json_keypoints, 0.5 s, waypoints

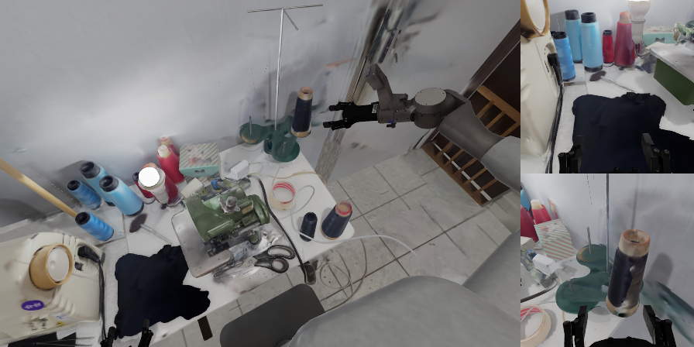R 539 -381 234, 66 60 -45, 67 -74 -1, 68. L 265 341 107, 93 -25 -26, -26 -97 0, 70. Camera 123 65 815, 47 -23 -85, -44 -90 0
{"right": {"points": [459.5, -453.0, 288.3, 509.1, -348.1, 234.5, 568.3, -413.8, 233.8]}, "left": {"points": [153.2, 370.6, 138.3, 253.6, 297.1, 107.6, 276.8, 384.3, 107.4]}}

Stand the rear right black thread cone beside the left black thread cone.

{"right": {"points": [497.2, -442.0, 315.8, 552.6, -340.3, 261.1, 608.7, -410.6, 261.1]}}
